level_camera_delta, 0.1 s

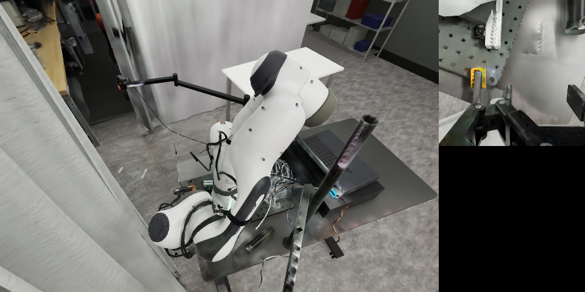R -37 837 279, 33 92 22, 63 -4 -78, 64. Camera 957, 0 74 67, 100 0 0

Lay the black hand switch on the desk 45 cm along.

R591518496503488479499
